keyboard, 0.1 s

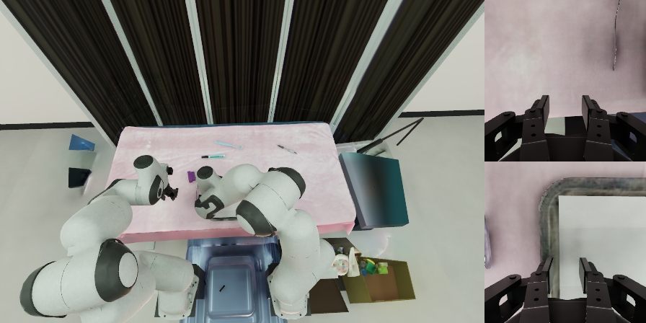R -157 1171 471, 0 100 0, 100 0 5, 28. L -358 1041 445, 0 100 0, 100 0 -2, 36. Camera 1213, 0 85 53, 100 0 0

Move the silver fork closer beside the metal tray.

R> r11 L> x1
